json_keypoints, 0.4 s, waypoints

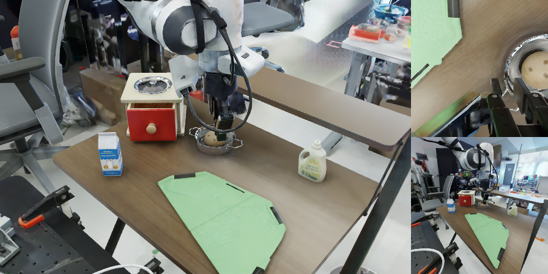R 684 37 72, 2 -1 -100, 57 82 1, 21. Camera 132 -454 568, 59 58 -57, 70 -72 0
{"arm": {"points": [681.4, 38.2, 191.9, 672.6, 20.1, 71.8, 696.0, 54.0, 72.0]}}

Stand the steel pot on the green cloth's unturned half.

{"arm": {"points": [686.0, 43.5, 182.2, 674.0, 26.5, 62.2, 697.9, 61.3, 62.3]}}
